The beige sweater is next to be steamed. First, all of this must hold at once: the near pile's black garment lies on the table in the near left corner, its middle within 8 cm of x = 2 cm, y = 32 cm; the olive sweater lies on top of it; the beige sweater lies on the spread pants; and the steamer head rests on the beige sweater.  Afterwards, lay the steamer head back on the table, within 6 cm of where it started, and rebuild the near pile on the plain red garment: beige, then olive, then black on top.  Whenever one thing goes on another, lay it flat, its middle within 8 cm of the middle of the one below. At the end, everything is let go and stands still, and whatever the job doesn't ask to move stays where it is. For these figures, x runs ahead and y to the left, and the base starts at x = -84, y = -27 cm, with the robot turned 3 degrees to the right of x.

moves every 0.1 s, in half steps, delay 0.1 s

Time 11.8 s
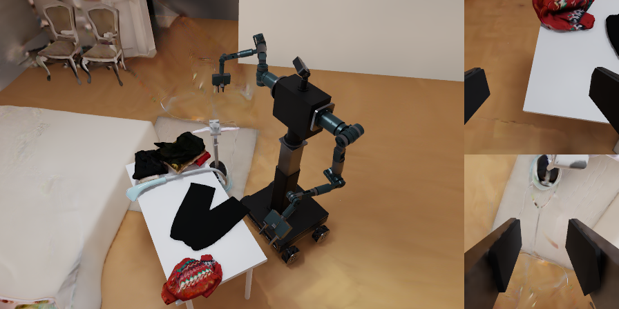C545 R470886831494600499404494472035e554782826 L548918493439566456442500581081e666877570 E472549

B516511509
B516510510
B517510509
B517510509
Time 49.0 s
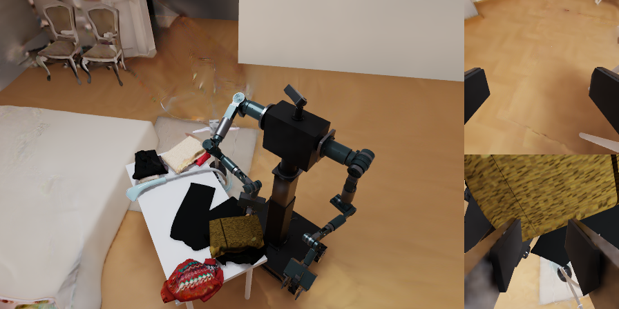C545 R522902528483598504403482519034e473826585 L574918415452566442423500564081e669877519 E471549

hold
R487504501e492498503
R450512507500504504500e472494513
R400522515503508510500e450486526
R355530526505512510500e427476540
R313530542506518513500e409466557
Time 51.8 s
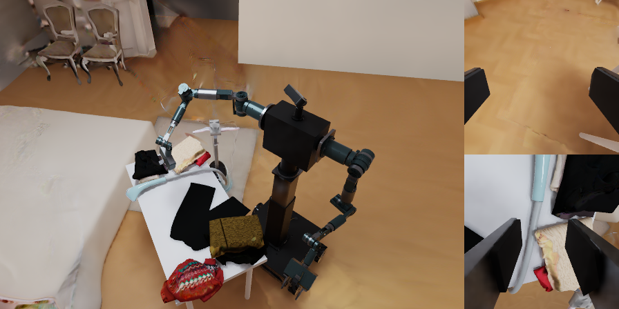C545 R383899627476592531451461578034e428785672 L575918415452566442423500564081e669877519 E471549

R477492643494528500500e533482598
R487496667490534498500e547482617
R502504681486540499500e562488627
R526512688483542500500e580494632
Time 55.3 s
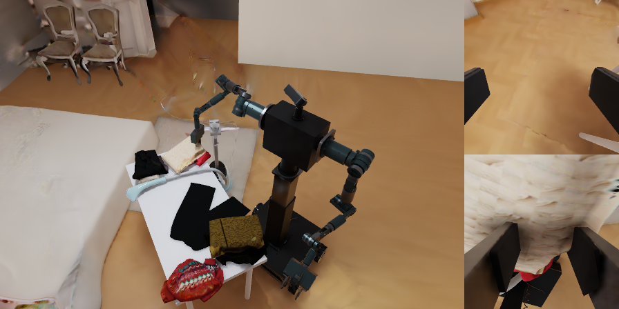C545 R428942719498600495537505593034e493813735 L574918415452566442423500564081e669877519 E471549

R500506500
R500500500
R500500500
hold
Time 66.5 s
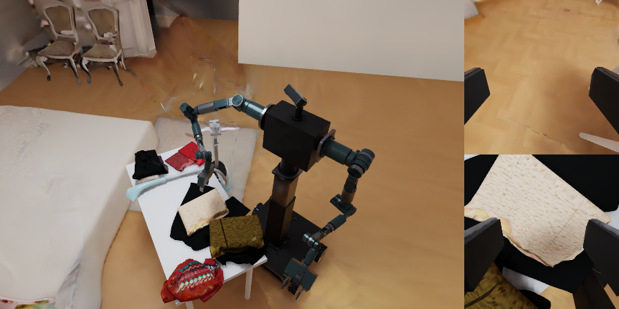C545 R451907580483598495537511592064e432820662 L575918415452566442423500564081e669877519 E471549

R416552495503482510500e500498506
R395560505505480515500e500496506
R375564514506476517500e499494508
R361566528508472518500e499494513
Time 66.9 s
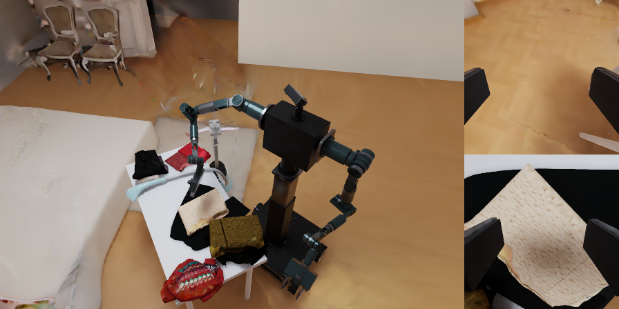C545 R431919579475597493520512597064e432820663 L575918415452566442423500564081e669877519 E471549

R349564542510470523500e499494513
R342558559516466525500e499494513
R342548570518464526500e500494511
R347538580520464527500e499494513
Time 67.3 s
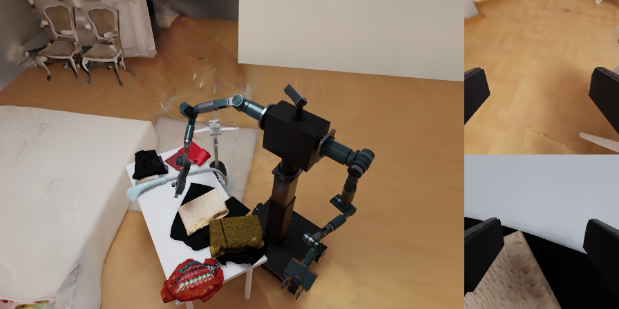C545 R398931588460591493492505600064e432818665 L575918415452566442423500564081e669877519 E471549

R355526588524464526500e500494511
R364516591525466525500e499494508
R379508591526470521500e499496508
R399502583525474518500e500496506
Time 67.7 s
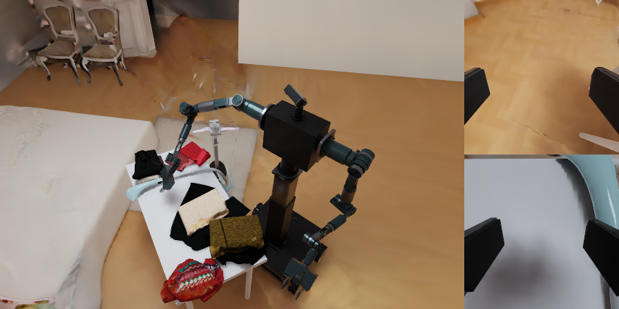C545 R367937607444583495466483593064e432817668 L575918415452566442423500564081e669877519 E471549

R419498570520478514500e500496506
R444494549515482510500e500498504
R466496532510492508500e500498504
R487498510e500500500
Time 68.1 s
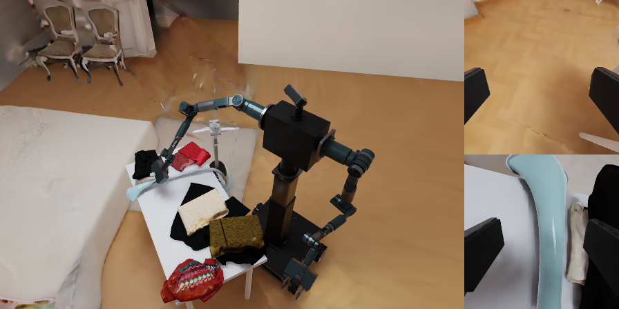C545 R351936620437577497455467583064e432816669 L575918415452566442423500564081e669877519 E471549

R500500500
hold
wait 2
R500526511500502500500e503516493
R505582536500508500500e516554474
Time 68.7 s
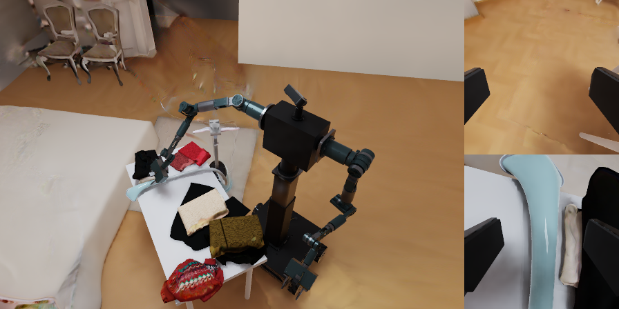C545 R350936621436577497456465583064e433818668 L575918415452566442423500564081e669877519 E471549

R521624562501512498500e529582464
R527604558501510498500e527568474
R517548532e514530491
R504510506
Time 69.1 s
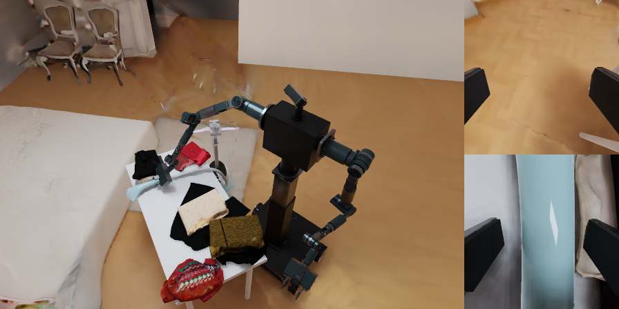C545 R354956631436577502461465585064e437829663 L575918415452566442423500564081e669877519 E471549

hold
hold
hold
R500500500500500500460
R500500500500500500460
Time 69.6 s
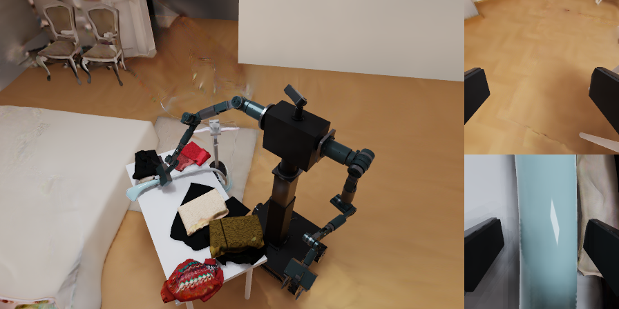C545 R354957632436577502461465585054e437830663 L575918415452566442423500564081e669877519 E471549

R500500500500500500460
R500500500500500500465
R500500500500500500465
R500500500500500500465
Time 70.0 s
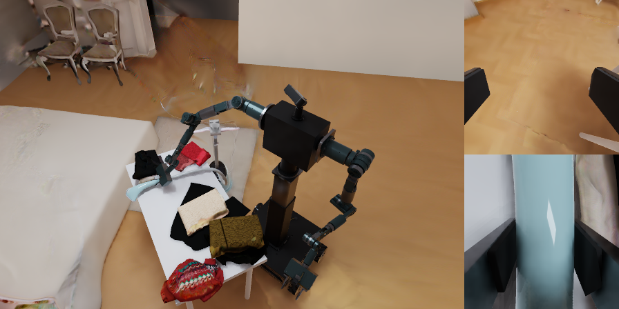C545 R354957632436577502461465585036e437829664 L575918415452566442423500564081e669877519 E471549

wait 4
R509458488
R519416477
R532410467499496502490
R547418462497490501490
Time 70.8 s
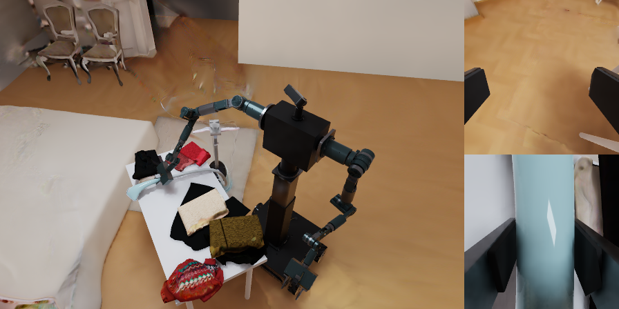C545 R358946628437577502460465585036e434822669 L575918415452566442423500564081e669877519 E471549

R557428464497486501490
R570438456497484501490
R573442462499484502490
R575442456497482501490
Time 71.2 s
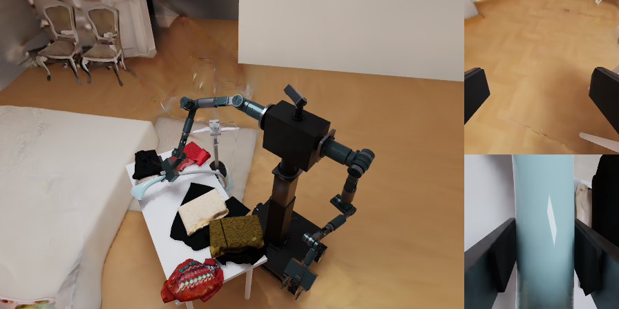C545 R372931620436577494452466581036e433811678 L575918415452566442423500564081e669877519 E471549

R572442459497484501490
R575442456499484502490
R540468475500490500490
R507492492
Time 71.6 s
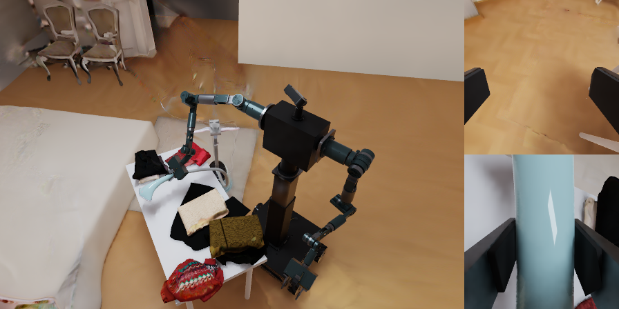C545 R387920611437576486443466575036e433805683 L575918415452566442423500564081e669877519 E471549

hold
hold
hold
R523512485502494501490e499510491
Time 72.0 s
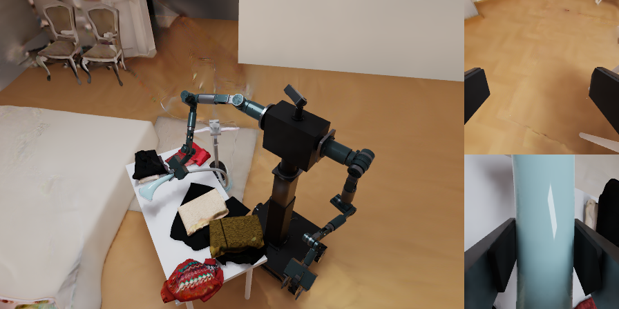C545 R387919611437576486443466575036e433805683 L575918415452566442423500564081e669877519 E471549

R583538451506478502490e496538466
R657558408506460502490e499568442
R713560384502452501490e506590427
R734544380494452500490e516598425
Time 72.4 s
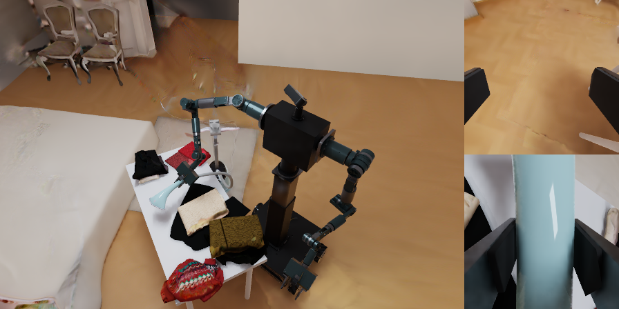C545 R409926598438574475430462561036e433814676 L574918415452566442423500564081e669877519 E471549

R708522404488462498490e524584438
R636506441490478498490e519554462
R558502477496492499490e508522484
R512502496
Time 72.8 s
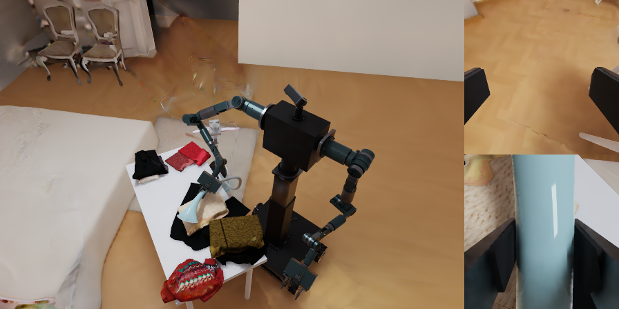C545 R445930580446572457418466545036e437829665 L574918415452566442423500564081e669877519 E471549

hold
hold
hold
R503522497e505512493
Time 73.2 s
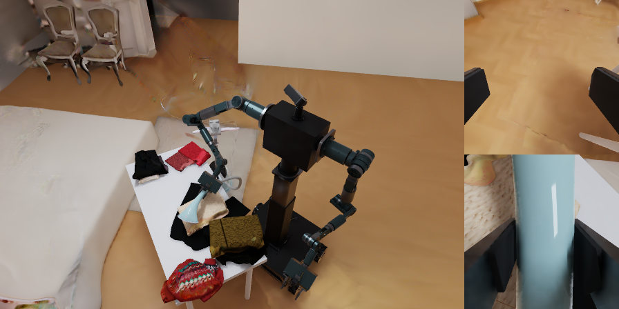C545 R445930580446572457418466545036e437830664 L574918415452566442423500564081e669877519 E471549

R509562488e519538479
R511570487e524544477
R510536495e512522490
R504508501
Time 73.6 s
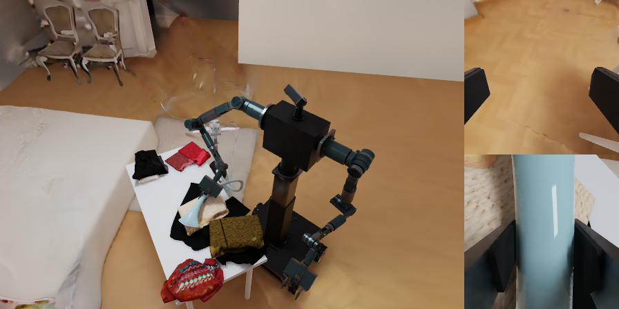C545 R446940579445572457418464545036e440835661 L574918415452566442423500564081e669877519 E471549

hold
hold
hold
hold
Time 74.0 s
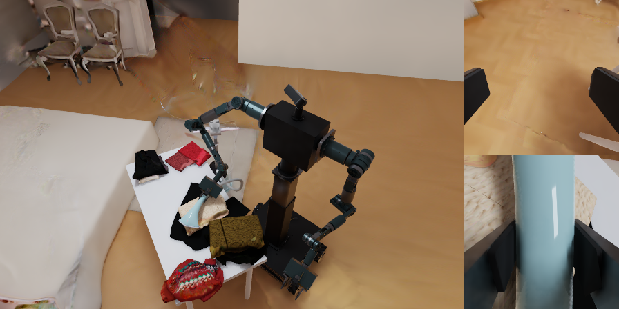C545 R446940579445572457418465545036e440836661 L574918415452566442423500564081e669877519 E471549

R500500500500500500529
R500500500500500500529
R501500498500500500520
hold
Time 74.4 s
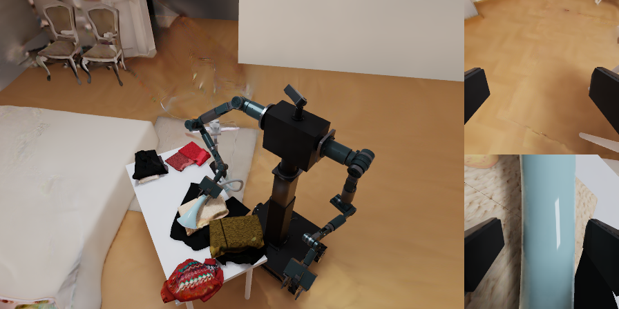C545 R446940578446572457418465545064e440836661 L574918415452566442423500564081e669877519 E471549

hold
hold
R514472503
R528442506
R533434504
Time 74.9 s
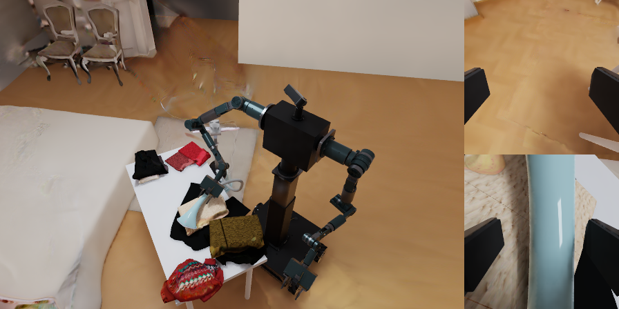C545 R449936578446572456418465545064e440835661 L574918415452566442423500564081e669877519 E471549

R528434504
R516462502
R503492499
hold
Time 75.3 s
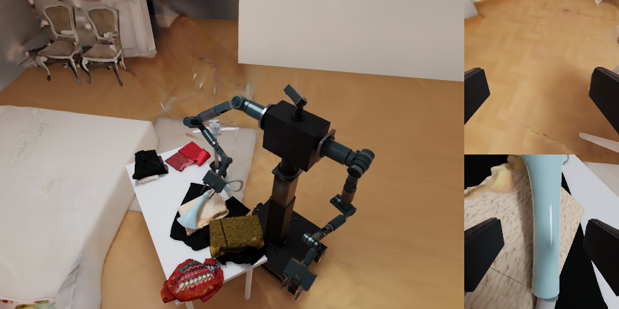C545 R453925579446572456418466546064e438832662 L574918415452566442423500564081e669877519 E471549

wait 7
R491520496499500497500e501502503
R466564493497500497500e506510502
R446594496498502495500e510516502
R450576507e508514501
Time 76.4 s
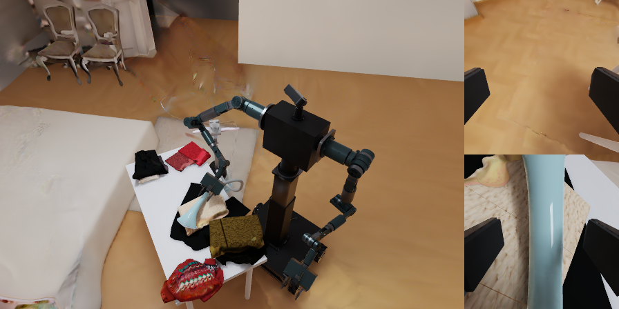C545 R448935578447572455417468546064e439833662 L574918415452566442423500564081e669877519 E471549

R481530505e504506501
R497506501
hold
hold
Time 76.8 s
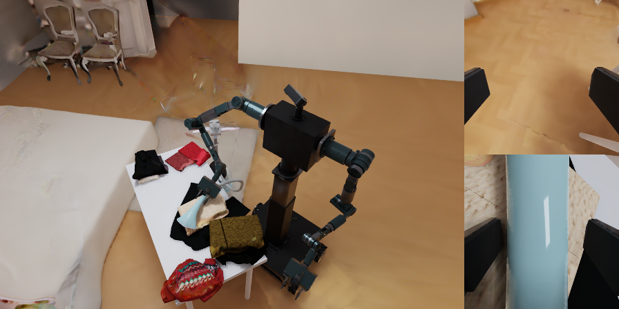C545 R444942579448573456417468546064e440834662 L574918415452566442423500564081e669877519 E471549

hold
R500500500500500500460
R500500500500500500460
R500500500500500500460
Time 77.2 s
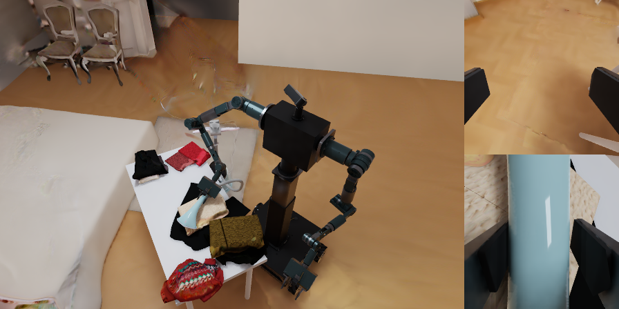C545 R444942579448573456417469546039e440834662 L574918415452566442423500564081e669877519 E471549

R500500500500500500465
R500500500500500500465
R498500499500500500465
hold
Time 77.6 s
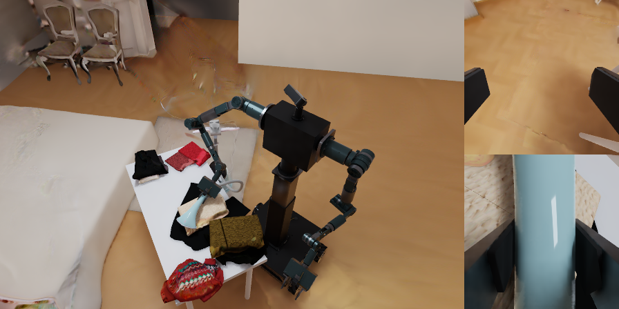C545 R444942579448573456417469546036e440834662 L574918415452566442423500564081e669877519 E471549

hold
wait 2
R496458505
R489416511
R460416521498508499490
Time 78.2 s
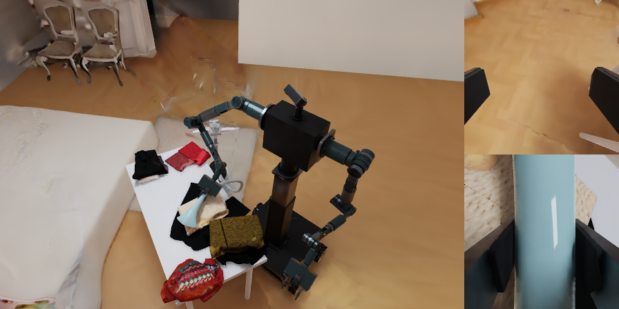C545 R445936580449574456417469546036e438831664 L574918415452566442423500564081e669877519 E471549

R434430533501514498490
R422438541503516499490
R420440540501516498490
R421440538501516498490
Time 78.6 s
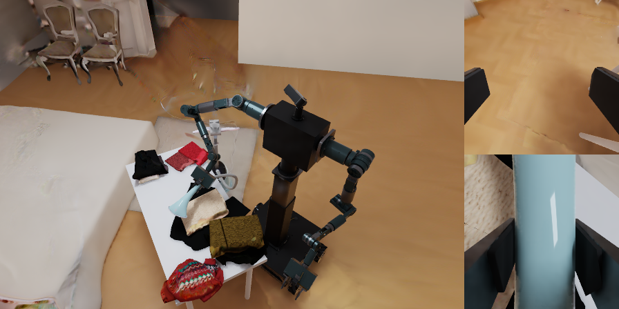C545 R432922587446575462421470554036e433817673 L574918415452566442423500564081e669877519 E471549

R420440540501516498490
R454464521500508500490e496456522
R485488507e496484500
R499498497
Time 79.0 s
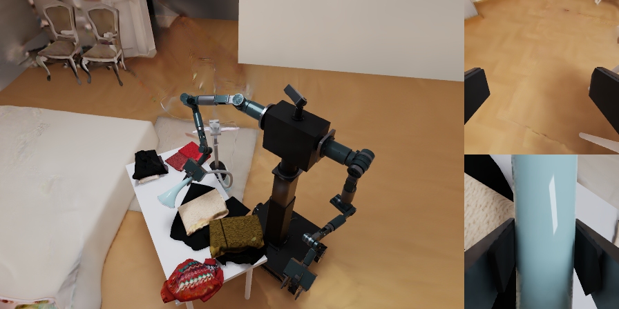C545 R420912594444576468426471560036e432806681 L574918415452566442423500564081e669877519 E471549

hold
hold
R494504500e501502498
R476518508503504499490e499504497
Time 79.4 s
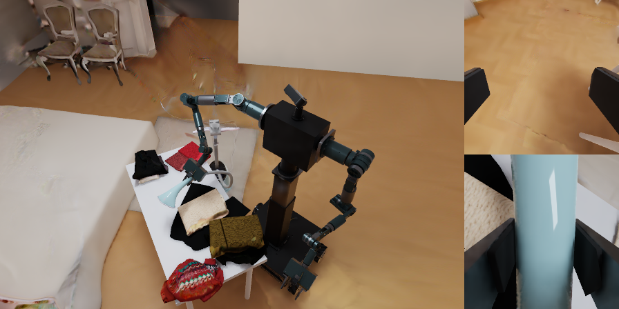C545 R420912594444576468426471560036e432806680 L574918415452566442423500564081e669877519 E471549

R453536516508510497490e498508493
R431550525510512497490e499512491
R414558536508514497490e499512491
R402562544508518495490e500514489
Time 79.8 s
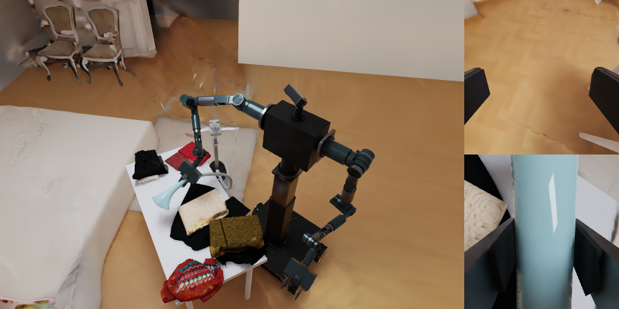C545 R408921598444579475429470564036e432808679 L574918415452566442423500564081e669877519 E471549

R392558549508522495490e501518487
R385552555506524496490e501518487
R387546560501524496490e501518487
R389538560499524497490e501516487
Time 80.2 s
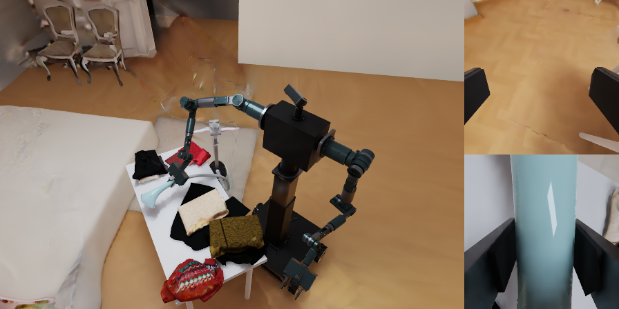C545 R385933609445582488439470574036e432811676 L574918415452566442423500564081e669877519 E471549

R399528558498522499490e501516487
R408520557499520502490e502516490
R426512549497516503490e501514492
R445506537497512503490e502508494
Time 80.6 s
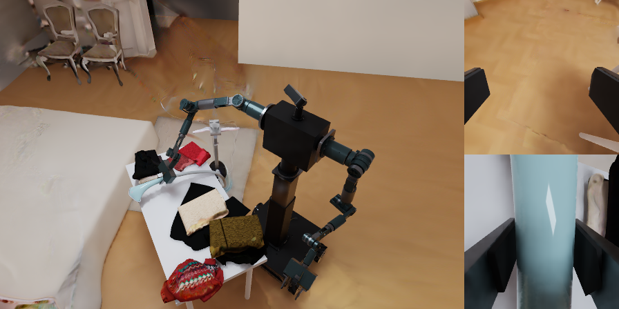C545 R365939621444582496452471583036e433814674 L574918415452566442423500564081e669877519 E471549

R468502522499508502490e501506496
R489502506e501502498
hold
hold
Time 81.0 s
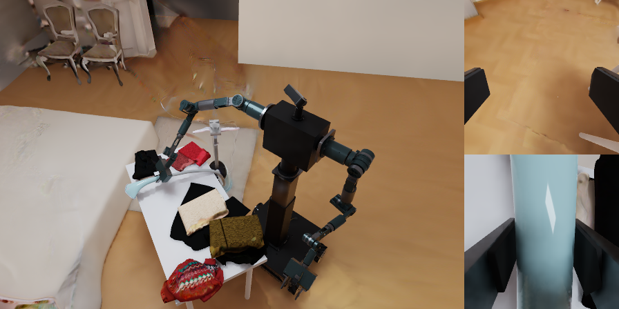C545 R359940625443582497456472585036e433815673 L574918415452566442423500564081e669877519 E471549

hold
hold
R492518503e502512490
R485562516e509542471
R486592527e516566457
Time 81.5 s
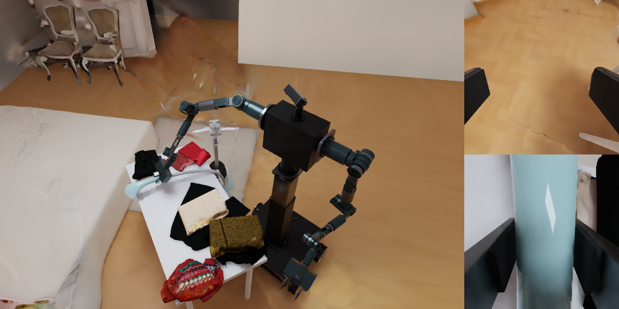C545 R358943626442582497456472585036e433818672 L574918415452566442423500564081e669877519 E471549

R494578526e517556466
R504536512e508526484
R504508501
hold
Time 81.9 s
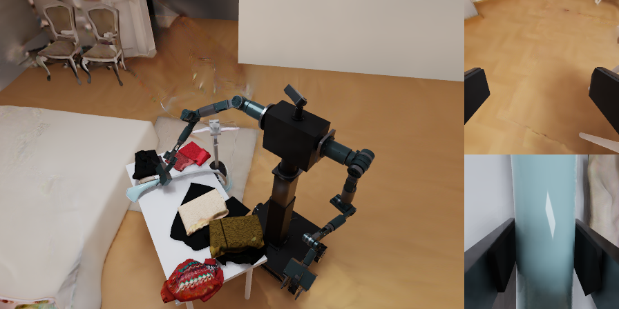C545 R356955629442582497456472585036e436826666 L574918415452566442423500564081e669877519 E471549

hold
hold
hold
R500502500500500500525
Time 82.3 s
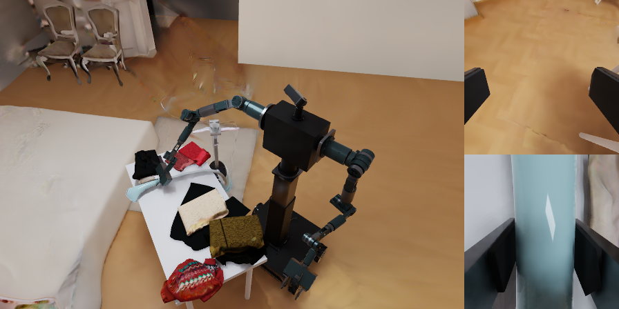C545 R356955629442582497456472585036e436826666 L574918415452566442423500564081e669877519 E471549

R500500500500500500525
R500500500500500500517
hold
hold
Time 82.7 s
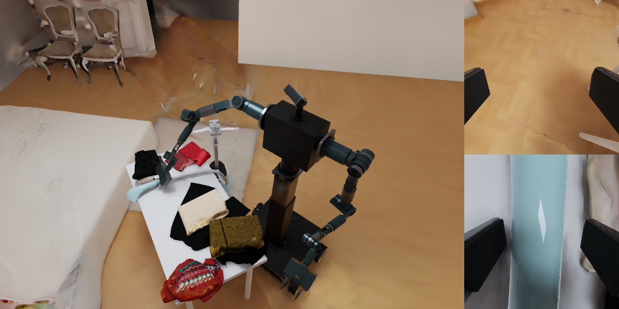C545 R356955629442582497456472585060e436825667 L574918415452566442423500564081e669877519 E471549

hold
R511460489
R521420478
R536412469495504496495
R543416465492508493495
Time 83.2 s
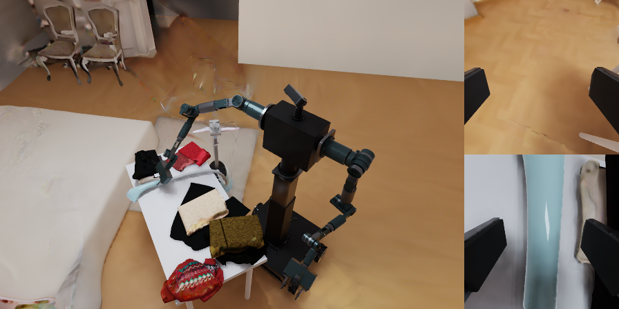C545 R359944626443582497457473586059e434818672 L574918415452566442423500564081e669877519 E471549

R552424464493510491490
R556428466491514490491
R559428465490516488489
R557430464490516488491
